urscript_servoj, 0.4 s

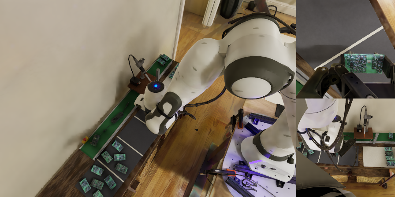R joints 13 39 0 -129 22 171 -59, 505 97 77, 3 7 -100, -77 64 2, 61. Camera 311 430 993, 27 -43 -86, -85 -53 0
servoj([0.2233, 0.6758, -0.0001, -2.2469, 0.3815, 2.9858, -1.0350])
rq_move(77)

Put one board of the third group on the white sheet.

servoj([0.1402, 0.6523, -0.0181, -2.2717, 0.4522, 3.0082, -0.9879])
rq_move(193)
